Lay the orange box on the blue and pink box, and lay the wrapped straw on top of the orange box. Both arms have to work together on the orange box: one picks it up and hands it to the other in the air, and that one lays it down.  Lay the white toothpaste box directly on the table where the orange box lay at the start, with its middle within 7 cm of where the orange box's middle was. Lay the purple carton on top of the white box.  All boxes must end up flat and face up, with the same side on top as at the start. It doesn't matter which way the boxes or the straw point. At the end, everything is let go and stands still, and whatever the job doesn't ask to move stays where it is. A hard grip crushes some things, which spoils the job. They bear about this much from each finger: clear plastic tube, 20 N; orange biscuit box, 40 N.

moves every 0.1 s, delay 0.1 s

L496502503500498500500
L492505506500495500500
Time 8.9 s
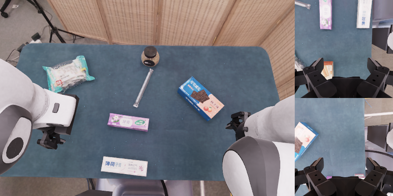C569 R563639267497600498489498401085e553552151 L438637279499600498492498400085e429552162

L482510513500489500500
L474516521500484500500
L467521527500481500500
L464524530500479500500
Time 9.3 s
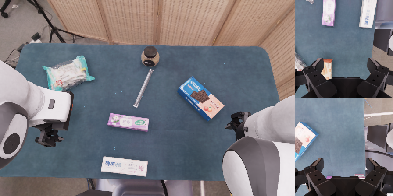C569 R563639267497600498489498401085e553552151 L434639281499600498501498400085e430551165

L462525532500478501500
L462525533499478501500
L462524533499478502500
L462524534499478502500
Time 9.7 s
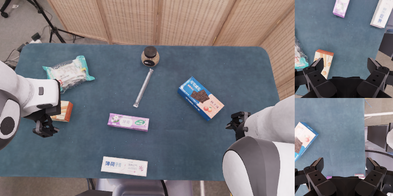C569 R563639267497600498489498401085e553552151 L424645289501600499523499403085e432547175

L461524534499478502500
L461525534499478502500
L461525534499478502500
L460525533499478502500
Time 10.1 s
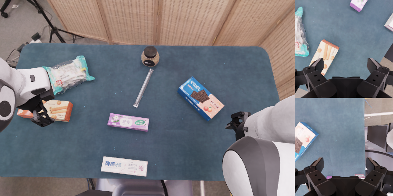C569 R563639267497600498489498401085e553552151 L414651297501600499544499410085e432545187

L460525533500478502500
L460526534500478501500
L460526533500478501500
L461526534499478501500
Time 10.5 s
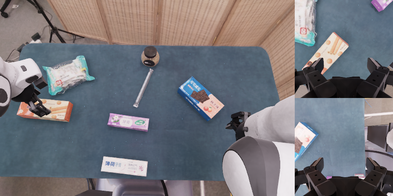C569 R563639267497600498489498401085e553552151 L403657305501600499563499422085e429544200

L462526534499477501500
L462526535500477501500
L463527535500477501500
L463528534500477500500
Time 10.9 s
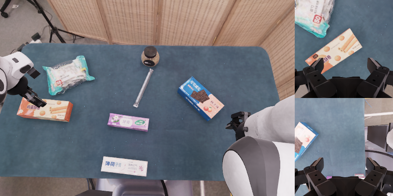C569 R563639267497600498489498401085e553552151 L392663312500600499578499438085e426546212

L464531533501476500500
L465533533501476500500
L469536530501476500500
L473537527501477500500
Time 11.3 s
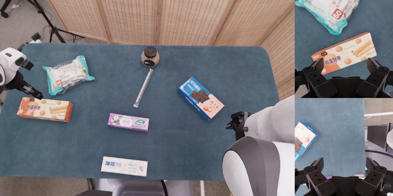C569 R563639267497600498489498401085e553552151 L382670320499600499590500457085e422549224

L480532522501481500500
L485529518501484500500
L489525514501486500500
L491522512501487500500
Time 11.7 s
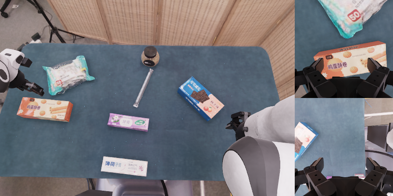C569 R563639267497600498489498401085e553552151 L377679324500600499597500474085e419554233

L492520510501489500500
L493517509501491500500
L494514507501493500500
L495513507501494500500
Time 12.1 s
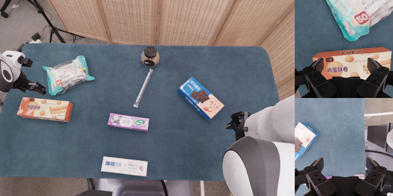C569 R563639267497600498489498401085e553552151 L375684326500600499599500483085e418556237

L496513506501494500500
L496514506501494500500
L497514505501494500500
L497512505501495501500
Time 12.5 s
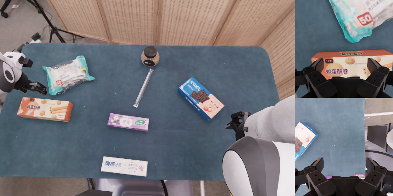C569 R563639267497600498489498401085e553552151 L375686326500600498599499488085e417557239

L497509505501496501500
L497506505502497501500
L497505505
L498504504
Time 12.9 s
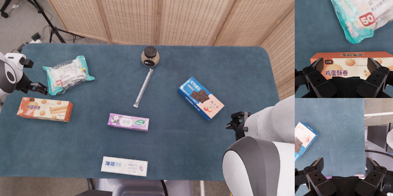C569 R563639267497600498489498401085e553552151 L375687327500600499599500490085e417558240

L498505503
L499505502
L500504502
L501502501
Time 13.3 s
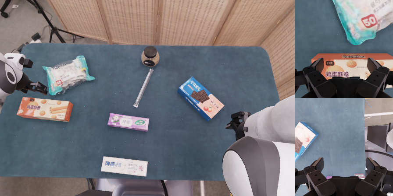C569 R563639267497600498489498401085e553552151 L374688327500600500600500491085e417558240

L501500501
hold
hold
hold
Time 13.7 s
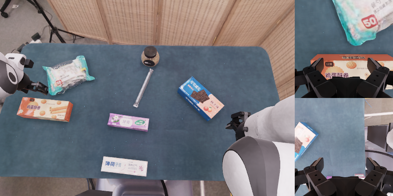C569 R563639267497600498489498401085e553552151 L374689327500600500600500492085e417558241

hold
L500504502500500500495
L500509505500500500495
L500518507
L500527508
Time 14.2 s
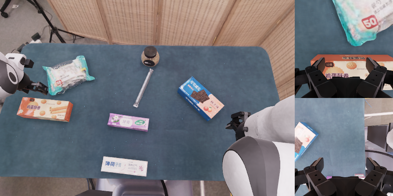C569 R563639267497600498489498401085e553552151 L374689328499600500600501492080e417559242

L500532507
L500534505
L500533503
L500532501
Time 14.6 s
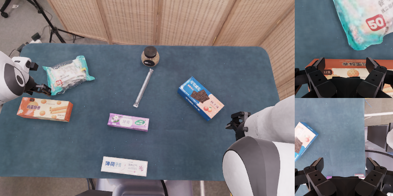C569 R563639267497600498489498401085e553552151 L374698329499600500600501493080e416562246

L500522489
L500513479
L499505466
L498500455
